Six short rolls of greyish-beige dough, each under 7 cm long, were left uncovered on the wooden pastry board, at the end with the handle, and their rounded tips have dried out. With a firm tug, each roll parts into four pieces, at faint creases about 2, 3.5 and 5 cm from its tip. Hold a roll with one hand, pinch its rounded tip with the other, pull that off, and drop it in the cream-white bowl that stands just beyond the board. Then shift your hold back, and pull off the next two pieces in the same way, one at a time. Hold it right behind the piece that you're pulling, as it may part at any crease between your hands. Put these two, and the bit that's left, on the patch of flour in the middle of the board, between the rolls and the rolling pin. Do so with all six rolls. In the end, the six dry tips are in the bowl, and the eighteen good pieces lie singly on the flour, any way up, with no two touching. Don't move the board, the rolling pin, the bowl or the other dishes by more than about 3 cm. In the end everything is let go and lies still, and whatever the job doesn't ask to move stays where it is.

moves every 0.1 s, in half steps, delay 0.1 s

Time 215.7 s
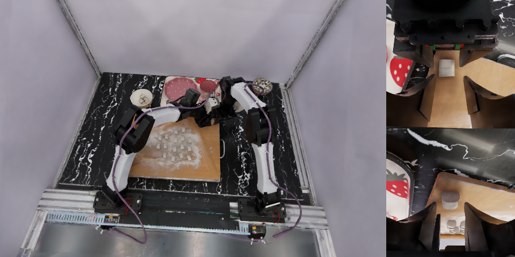C559 R533725396486599495530499405044 L528720393579558520526498403045

R499530498 L509542508
R499530496 L509536508
R501528494 L509528508
R500528493 L509522508
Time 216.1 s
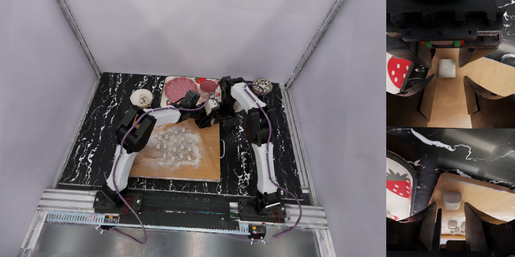C559 R533725397486599496530500405044 L528723393579558520526498404045

R501528492 L508522507
R501528492 L508522507
R500524493 L506522505
R499516496 L504516505
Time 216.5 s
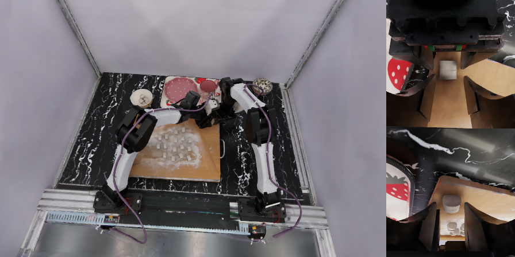C559 R533727396486599494530499405044 L529724393579557522527499404045

R499506498 L501504504
L501496504
R498496501 L500494503
R500496500 L500496500
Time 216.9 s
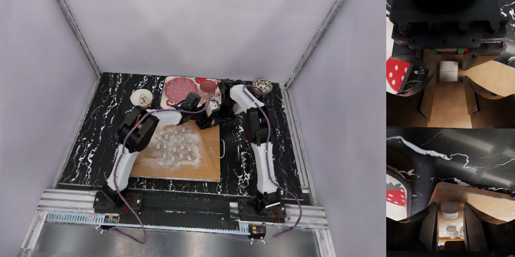C559 R533729396487599493530498405044 L529726394579557523528500404045

R500496500
R500496500
R500496500
R500496500
R500496500
R500496500
R500496500
R500496500
R500496500
R500496500
R500496500
R500496500
R500496500
R500496500
R500496500503498500460 L499498498498500501460
R500496500503498500460 L499498498498500501460
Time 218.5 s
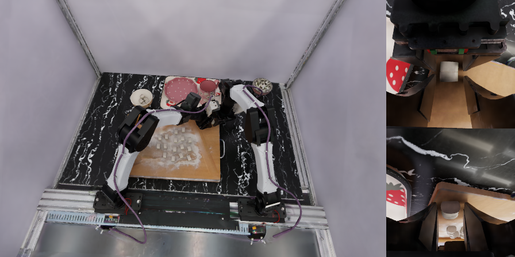C559 R533729396487599493530498405038 L529726394579557523528500404039

R500496500502500499468 L499498498500500500468
R500496503503500500482 L502496499500502500484
R500494503503500500482 L502496499500502500484
R502496503503500500482 L500496500500502500484
R509484506 L480476493
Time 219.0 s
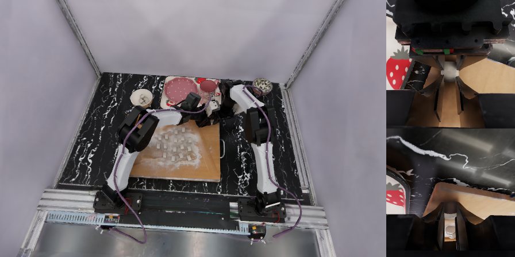C559 R533729395486599493531498405018 L529726394579557523528500404018

R519472509 L458456486
R524468509 L433446480
R535470517 L417438474
R549480529507502490490 L401440481
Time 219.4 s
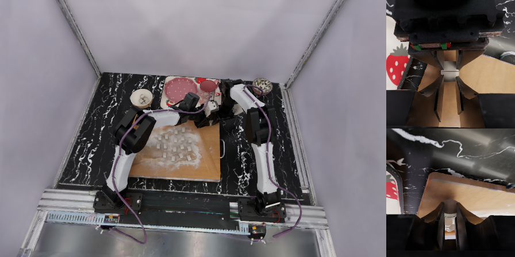C559 R529725392479597488533496406018 L525721391579556522526501404018

R560490535510504483490 L388458483497506502490
R577502540511508475490 L377476481494512505490
R578504535508508474490 L380488482494516505490
R531488519505504486490 L400494479498524501490
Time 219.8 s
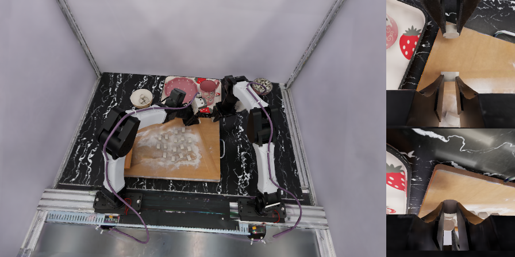C559 R537722396483598493529498404018 L508714390579557521526500403018

R498474507502500493490 L411504471500530500490
R480470497 L414504471502530499490
R464478484 L409498475500530497490
R451488474496502498490 L408494476502532496490
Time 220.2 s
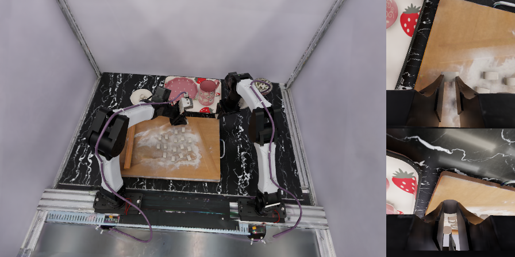C559 R537719398485599496530500404018 L496715388580559513517499402018

R445496469496506498490 L414494474502532496490
R433496460498510497490 L422504475504532495490
R425492459499514498490 L431512481505532494490
R420490465504516499490 L441520484504532492490
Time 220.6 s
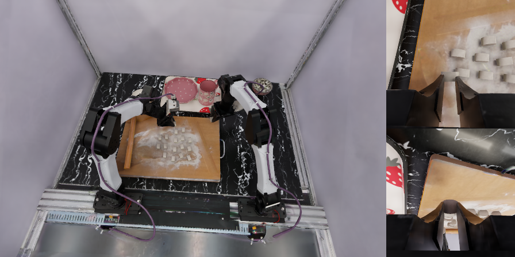C559 R529719392486599492529496404018 L482717385580560504507498400018

R416490467504518499490 L462520488501526492490
R414492467504520499490 L482520489498518494490
R419494470504520499490 L498512487497512492490
R424510471503518500490 L502502493497508492490
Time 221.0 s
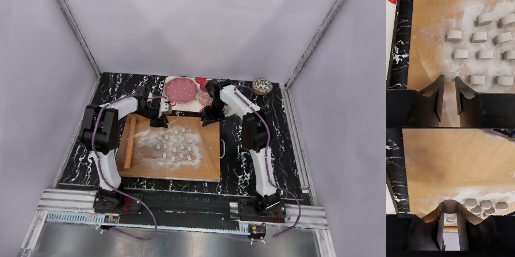C559 R515718384487599493524497403018 L475719384580559497496501400018

R433520477503518500490 L503502498497506492490
R444524484503516500490 L503502498497504492490
R454522492504514499490 L503502500496502495490
R468522501506510501490 L500514500
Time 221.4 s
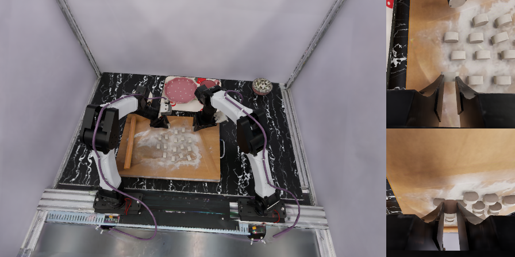C559 R507721380486599493520496402018 L476719383582558495494501400018

R481526504504508499490 L498522501
R489526508503506500490 L497526502
R492524509 L498526504
R490524507 L498526504
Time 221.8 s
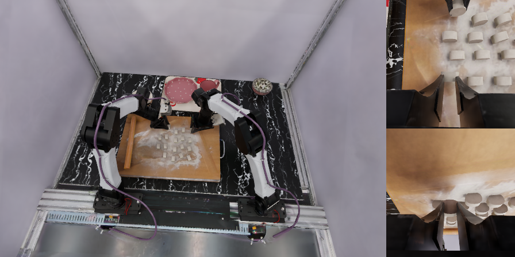C559 R505724379486599495517498401018 L476721383582557494493499400018

R492528503 L497528502
R492530503 L497530500
R494532502 L496532495
R494530502 L496526495
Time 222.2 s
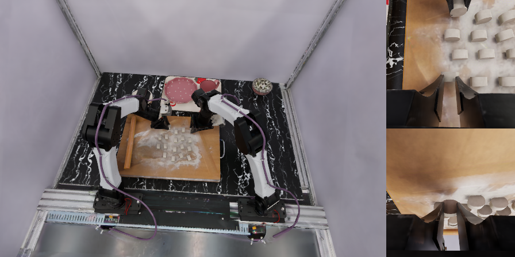C559 R504725380485599497517499401018 L476723384582557494493499400018

R494528499 L496520495
R496526498496502495490 L496516498
R498526497496502495490 L498514497
R498526497496502495490 L496514495
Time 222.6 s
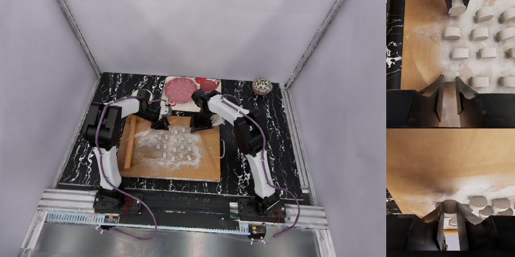C559 R504726380485599497517500401018 L476724384582557494493500400018

R496526495496502495490 L496514495
R496526495495502496490 L496512495
R498524494495500496490 L497508500
R499516496 L498504501
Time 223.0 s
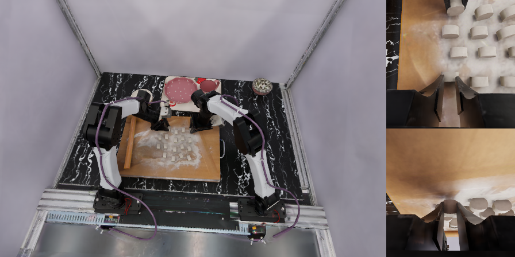C559 R504728380486599496516498401018 L476726383582557494494500400018

R500504500
R498496504
R498494504
R498494504
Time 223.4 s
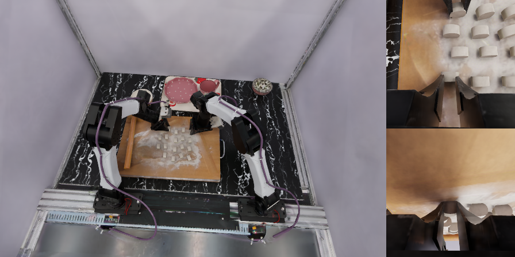C559 R504729380487599495516497401018 L476726384582557495494500400018

R498494504
R498494504
R498494504
R498494504
R498494504
R498494504
R500496503
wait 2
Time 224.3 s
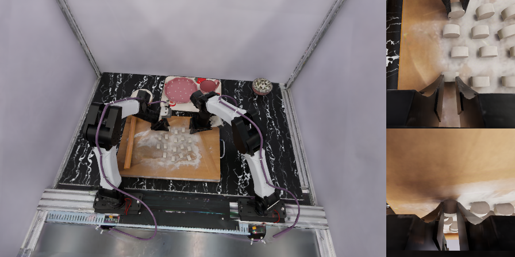C559 R503729380486599496516498401018 L476726384582557495494500400018

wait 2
R502500499500500500522 L499500498500500500523
R502500499500500500522 L499500498500500500523
R502500499500500500520 L499500498500500500521
hold
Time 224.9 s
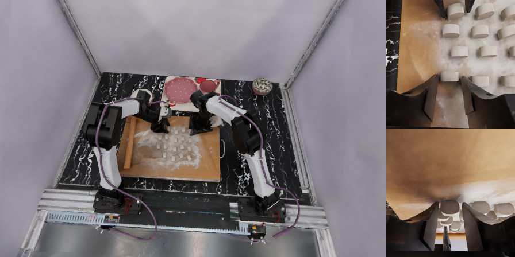C559 R503729380486599496516498401038 L476726383582557495494500400039

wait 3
R504472495 L500470500
R505444494 L500442500
R527412490 L479406495
R544380490 L462372498
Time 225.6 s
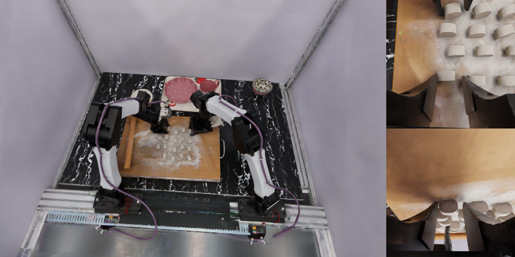C559 R504728380487599495516497401039 L475726382582557493494496400039

R570384491 L436374495509500498500
R588400492 L423398482509502498500
R599430497 L420432469504506499500
R603456489 L423450462502508499500
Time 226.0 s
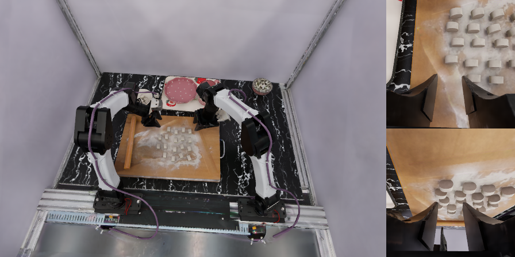C559 R513711380485599499515501401039 L463711382582558497498498400039

R599470479493498498500 L425450466505510496500
R588470478494496499500 L430448469508510497500
R565470480 L451454477508510497500
R538474484 L461458477510510497500
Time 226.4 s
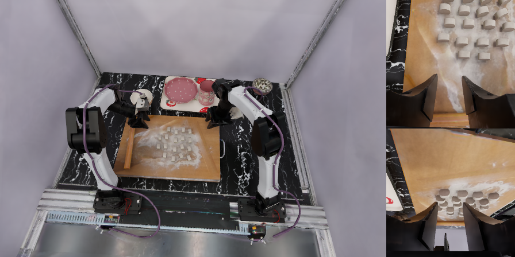C559 R525709380486599497514499401039 L452708379582557497498497400039

R518482484 L467464479512510499500
R508490484 L467466482512508499500
R507490485 L468466487513506501500
R507490485 L475466489513506501500
